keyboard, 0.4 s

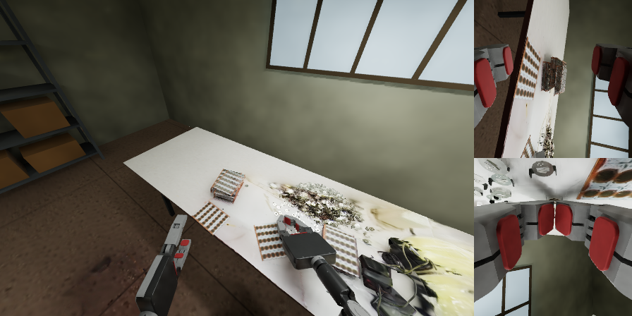R 221 693 434, -13 47 87, -99 -3 -13, 9. L -210 618 333, 3 25 97, 3 -97 25, 106. Base. Camera 713, 0 61 79, 100 0 0

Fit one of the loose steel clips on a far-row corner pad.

R> a16 w11 q7 x1
